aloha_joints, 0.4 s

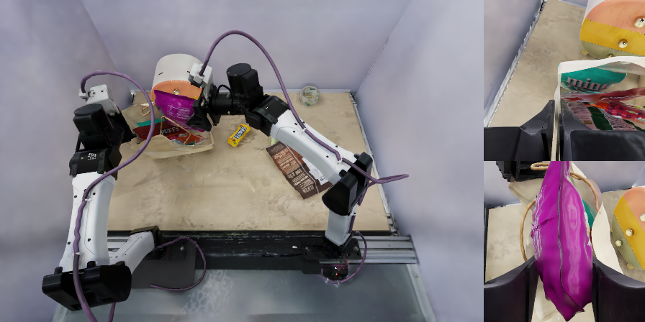R joints 46 109 112 -19 -32 -10, 325 153 349, 19 95 -24, 98 -19 2, 51. L joints 10 58 62 -27 -6 -6, 327 375 292, 87 26 -41, 30 -95 5, 4. Camera -108 12 857, 48 0 -88, 0 -100 0
[0.169, 1.019, 1.086, -0.479, -0.104, -0.107, 0.05, 0.802, 1.896, 1.960, -0.335, -0.553, -0.175, 0.58]

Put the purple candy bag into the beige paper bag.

[0.169, 1.016, 1.077, -0.472, -0.104, -0.106, 0.00, 0.798, 2.004, 2.093, -0.476, -0.568, -0.304, 0.51]
